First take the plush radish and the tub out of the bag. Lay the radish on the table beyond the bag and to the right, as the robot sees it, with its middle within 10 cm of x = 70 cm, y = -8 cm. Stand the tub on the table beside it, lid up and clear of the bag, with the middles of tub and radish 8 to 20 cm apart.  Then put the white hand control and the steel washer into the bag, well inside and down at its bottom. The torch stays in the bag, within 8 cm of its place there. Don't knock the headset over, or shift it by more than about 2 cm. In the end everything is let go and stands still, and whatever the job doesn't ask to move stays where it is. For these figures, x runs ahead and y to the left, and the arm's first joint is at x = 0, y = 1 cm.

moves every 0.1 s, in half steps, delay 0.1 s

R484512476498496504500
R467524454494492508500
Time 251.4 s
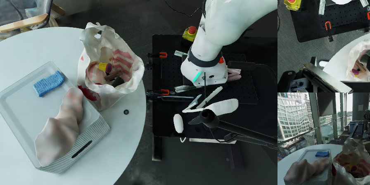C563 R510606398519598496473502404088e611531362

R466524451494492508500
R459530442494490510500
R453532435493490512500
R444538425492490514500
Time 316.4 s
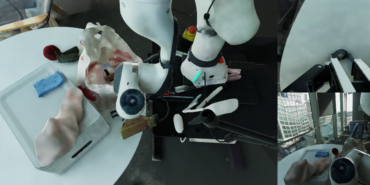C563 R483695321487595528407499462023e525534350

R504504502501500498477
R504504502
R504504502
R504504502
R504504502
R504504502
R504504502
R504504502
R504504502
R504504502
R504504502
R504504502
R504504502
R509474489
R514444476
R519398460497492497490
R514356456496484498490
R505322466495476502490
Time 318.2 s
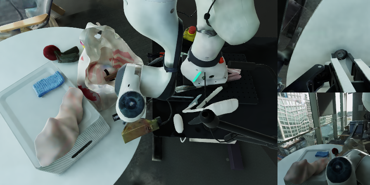C563 R487692315493596526408503462023e528532350

R497352490500480506490
R497350501500478506490
R495368524497470503490
R487374536493462497490
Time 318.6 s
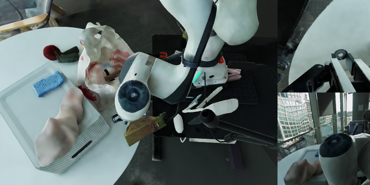C563 R488673308492597522412504452023e546523355

R476384559489454495490
R471394577489452495490
R465410590487450495490
R466422594488448493490
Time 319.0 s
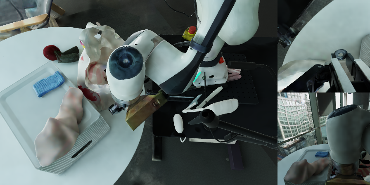C563 R485660314494599513425504434023e560519361

R468442595490458494490
R468460593493468497490
R467472590494476498490
R476478568496484498490
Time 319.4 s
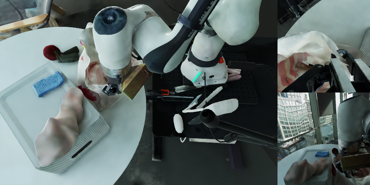C563 R479654328496600507441503420023e567519366

R473488567496486498490
R469498571496486500490
R463506580494484500490
R464506567496488500490
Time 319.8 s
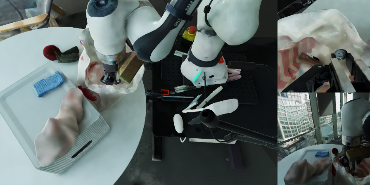C563 R476655339498600504447503415023e566519369

R465530555496490500490
R467550545495490502490
R465568542495488502490
R470560535497490501490
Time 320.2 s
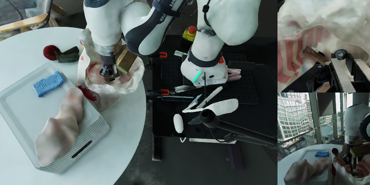C563 R474660347500600502452502412023e561519369

R474566526497492501490
R476572516497492501490
R476582512497492503490
R477568510498494504490
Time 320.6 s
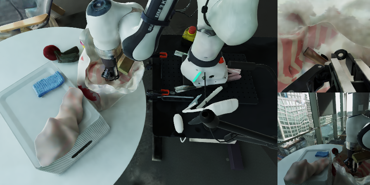C563 R473671351501600500456501410023e550521367

R478570511
R477564510
R474560506498498504490
R472544506
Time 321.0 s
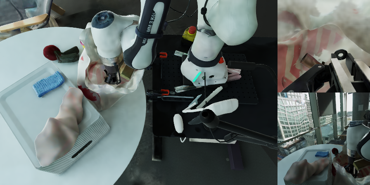C563 R474682352502600500458501409023e539524364

R469536502
R468530500
R471524497
R471522497
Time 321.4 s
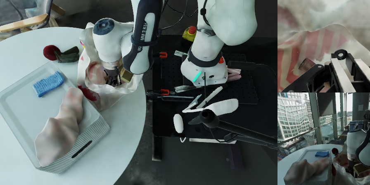C563 R474689353502600500459501409023e531527363

R473518498
R471514497
R473514498
R473512498
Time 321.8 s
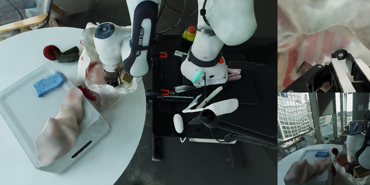C563 R474693353503600500459501409023e527530362

R474508496
R474504496
R472498495498498506490
R474498496498498506519
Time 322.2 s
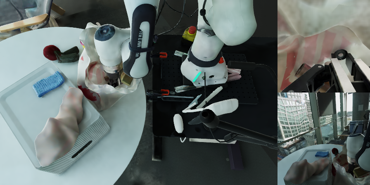C563 R474695353502600500459501409023e525531362

R474498496498498506519
R474498496500500506519
R474496496500500506511
R477496497
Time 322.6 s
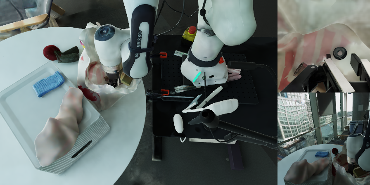C563 R473695353501600500459500409041e525531362

R486496498
R494496500
hold
hold
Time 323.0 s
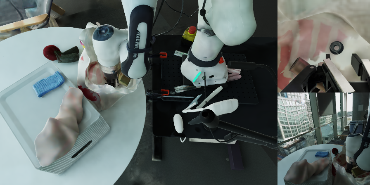C563 R470695353500600500459500409042e524532362

hold
hold
hold
hold
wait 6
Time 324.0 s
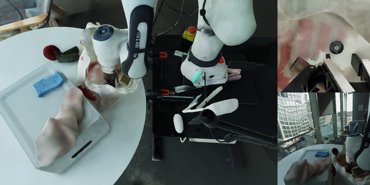C563 R470695353500600500459500409042e524532362

hold
hold
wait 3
R500466500499500497500
R500438500497502497500
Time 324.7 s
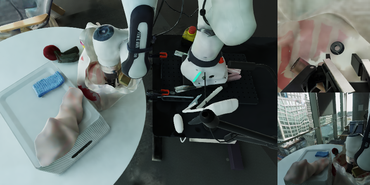C563 R470695353500600500459500409042e525531362

R503394499496504494500
R507362499495504491500
R515340491494506489500
R523332481492506488500
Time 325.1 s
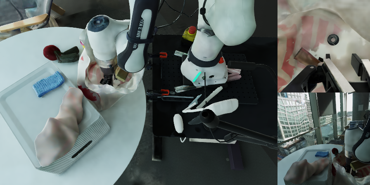C563 R468683353501600499458500409042e535526364

R533334462488508487516
R539342447485510485516
R543352431483512482527
R544360419484512481518
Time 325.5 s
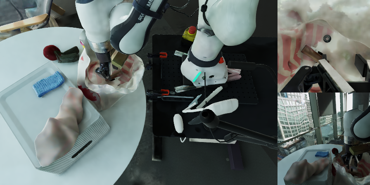C563 R471660349506600495455498411058e557519368

R552390411481512477524
R558416407479514476515
R552446420481512477513
R558482427476516473506
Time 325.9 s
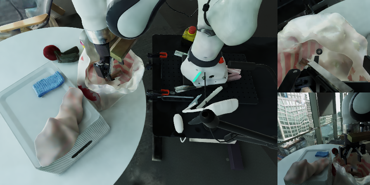C563 R478645339513598488449496414082e570519371

R564508429472518467500
R551514443477516471500
R553534450479514472500
R555548451476514473500
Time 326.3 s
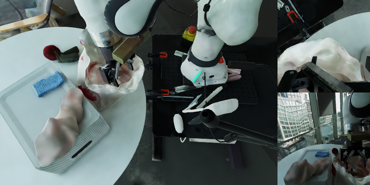C563 R486645332522595477441495420085e570519371

R560558449475514470500
R563562452473514472500
R562564454473514472500
R559564457474514474500
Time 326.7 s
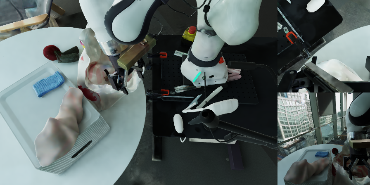C563 R497653327532589466433496425085e566519370

R562562460475514477500
R563562463478512480500
R566560465479512483500
R544544473483510489500
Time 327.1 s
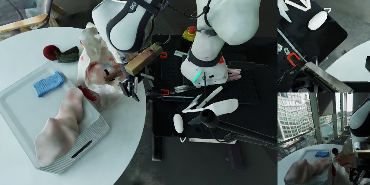C563 R508661323540580456428498431085e560519369

R547540476483510489500
R550540477483512489500
R557542478481512488500
R544536481484510491500
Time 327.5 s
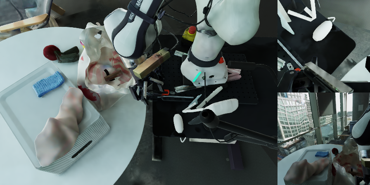C563 R518667321544574449424499435085e555519367

R539534484486508492500
R530530484487508495500
R527526483489508495500
R522524483489506495500
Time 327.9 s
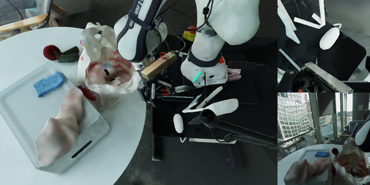C563 R526671320546569443422501438085e551520366

R517520485490506498500
R511518485490506498500
R508516486492506499500
R506516485492504499500
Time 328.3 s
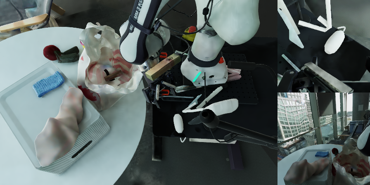C563 R530673320546566441420502439085e549521365

R504514484492504499500
R504514484492504499500
R500512485492504499500
R496508483493504501500
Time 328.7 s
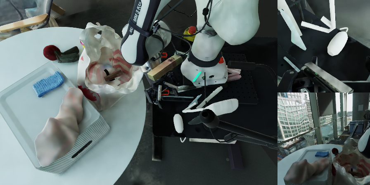C563 R533675320547565440420502440085e547521364

R492506484493504501500
R490504483493504501500
R489504485493502501500
R489504485493502501500
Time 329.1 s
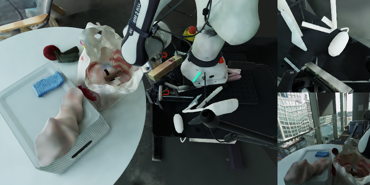C563 R533675319547564439419502441085e546522364

R490504487495502502500
R492502488
R493500491
R496500494
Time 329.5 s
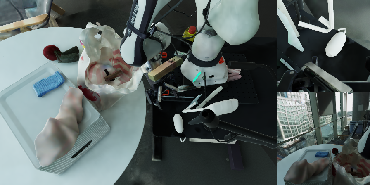C563 R532676318545563437419500442085e544522363

R499498497
hold
R503496499
R503496499
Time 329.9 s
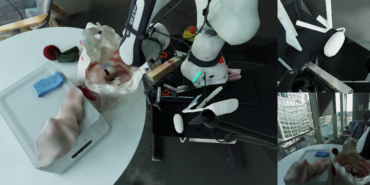C563 R532676318545563437419500441085e544522363

R503496499
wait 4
R513516484500504500494
R527534466500508500494
R540550454500508500493
R548564457504506500500
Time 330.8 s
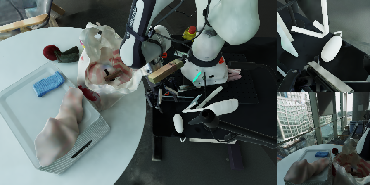C563 R533676313543561434417499445079e542523361

R537560478506502500500
R530558484508498501500
R519554486507498503500
R513552484507498503500
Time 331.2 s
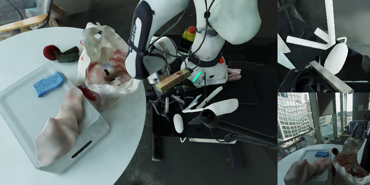C563 R539682307542560432415499447076e537526355

R510544491507498503500
R509542493507496503500
R508538497507498503500
R508536497507498503500
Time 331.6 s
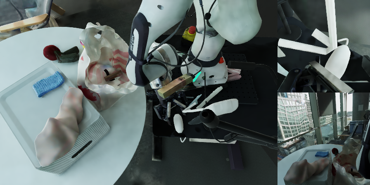C563 R541685304542560432415499447076e533529352

R508536497507498503500
R509536499507496503500
R509536499507496503500
R509534499507496503500
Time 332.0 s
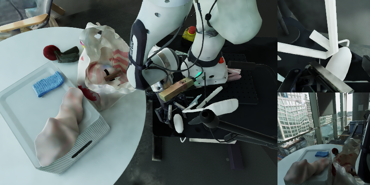C563 R542687301542560432415499447076e530531349

R505530504507498503500
R503528508509498504500
R500524511509498504500
R499522513509496504500
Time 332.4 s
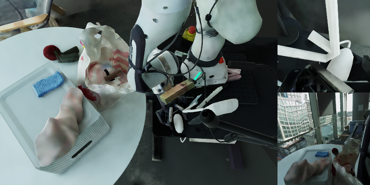C563 R543689300542560432415500447076e529532348

R499520513507496503500
R501520513507496503500
R503516510506498502500
R503512508
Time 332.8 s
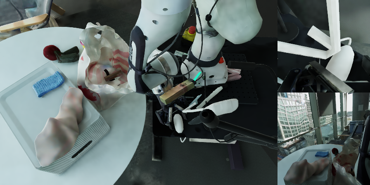C563 R543690301542562433416500446076e528532347

R501506503
hold
hold
hold
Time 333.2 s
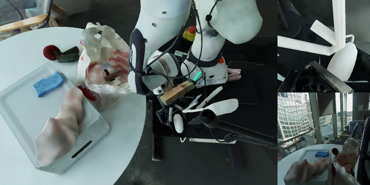C563 R543692302542563435416500446076e527533346

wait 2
R500498500500500500460
R500498500500500500460
R500498500500500500460
R500498500500500500460
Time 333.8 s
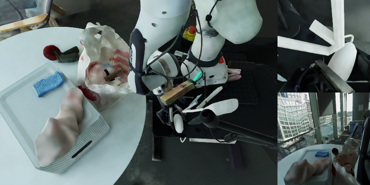C563 R543692302542563434416500446059e527533346

R500498500500500500460
R500498500500500500460
R500498500500500500461
R500498500500500500461
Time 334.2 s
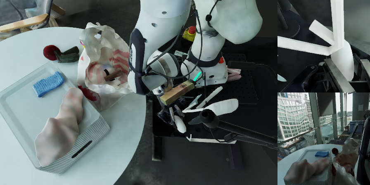C563 R543692302542563434416500446040e527533346

R500498500500500500461
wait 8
R489488511
R476478521502500501490
R458462535506500502490
R443446544507500503490
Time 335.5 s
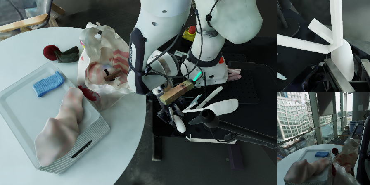C563 R542691302542563435416500445040e529532347

R432418544513498510490
R430394538516494513490
R426368532521490517490
R423352529525486519490
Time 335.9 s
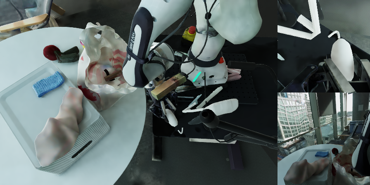C563 R532683307542569441418500442040e539526355

R417354539524482521490
R417364550521478522490
R426392558515472515490
R431416563510468508490
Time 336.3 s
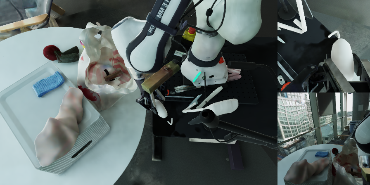C563 R518664311538581456426498433040e562519366

R442442558506468502490
R441456560505466498490
R437462563505464498490
R438468561505462498490
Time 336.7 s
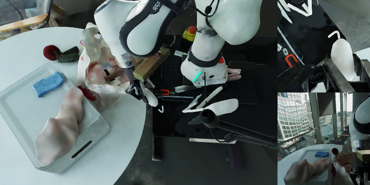C563 R508654318538586465438495422040e569518370

R433470563505462498490
R430472566506460496490
R431474567506460496490
R429472568506460496490
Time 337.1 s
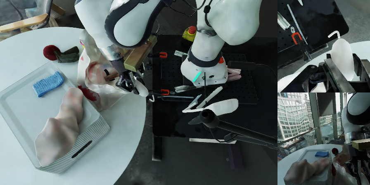C563 R498649325538589474453495412040e566519370

R427472572506458496490
R431474569506460496490
R427478572506458496490
R424484575508456497490
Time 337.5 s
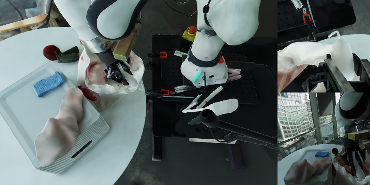C563 R488644332538591484470495405040e561519369

R433490570509460495490
R429506568507462494490
R424520568507462494490
R422530570507462494490
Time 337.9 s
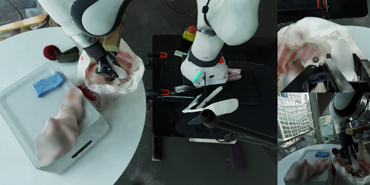C563 R477642339536593493488497401040e555520368

R423548568507464494490
R422562563504468495490
R422574559504468495490
R436566551504474495490
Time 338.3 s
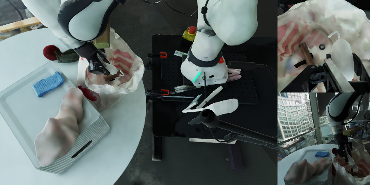C563 R468647345535594500505498400040e545522366

R448576548504476495490
R455586546505478498490
R461588547505480498490
R477596545503484497490
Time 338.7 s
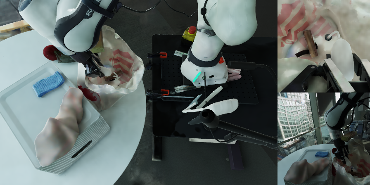C563 R461657348534594504515498401040e536525364

R491602544504490495490
R499588540504492495490
R510590539504494495490
R518586535504494495490
